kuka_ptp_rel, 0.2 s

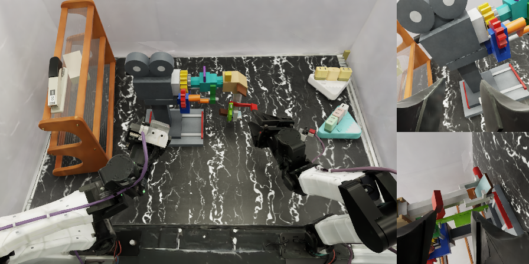R joints 25 78 20 44 13 104, 350 -145 139, 95 20 -25, -27 13 -95, 45. L joints -60 44 29 22 -50 26, 247 148 275, 98 -18 7, -15 -92 -36, 43. Camera -172 -4 921, 52 4 -85, 2 -100 -4

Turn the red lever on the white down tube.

R: PTP_REL {A1 -0.02, A2 0.05, A3 0.02, A4 -0.05, A5 -0.04, A6 -0.01}
R: GRIP(46.4)
L: GRIP(43.6)
